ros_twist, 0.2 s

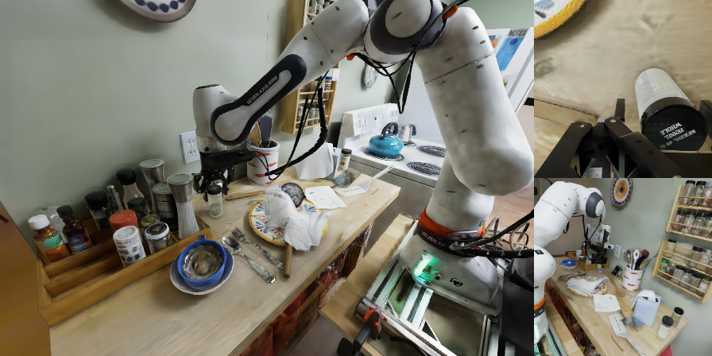R 573 329 74, 0 0 -100, 8 100 0, 68. Camera 21 644 473, 62 -63 -46, -70 -72 4

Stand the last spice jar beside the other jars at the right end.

twist: {linear: {x: -0.002, y: 0.001, z: -0.007}, angular: {x: 0.00, y: 0.00, z: 0.00}}
gripper: {position: 0.028}
